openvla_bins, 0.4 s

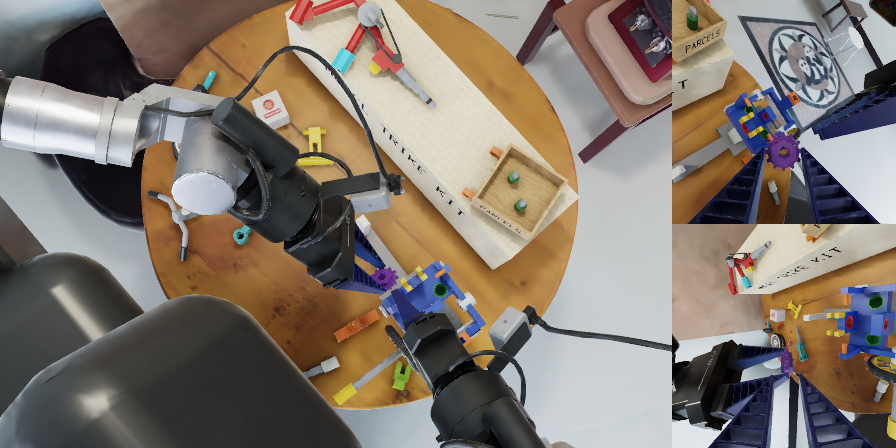R 79 94 1041, -32 -62 72, 34 63 70, 27. L 54 64 1069, 70 48 53, -2 75 -66, 37. Camera 1312, 0 -16 -99

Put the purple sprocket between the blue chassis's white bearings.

125 120 136 130 128 129 67 128 128 128 128 128 128 0
